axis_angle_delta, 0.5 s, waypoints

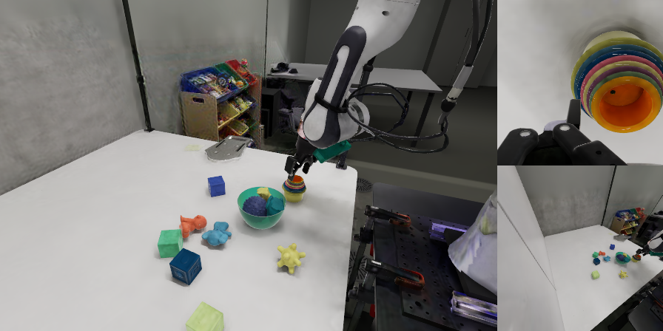R 439 -270 103, 18 -11 -98, 50 86 -1, 70. Camera 318 479 571, 33 -80 -50, -93 -38 0

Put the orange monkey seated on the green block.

position: 4.0 4.8 3.9; rotation: -0.08 -0.20 0.98 13.6; gripper: 6.3
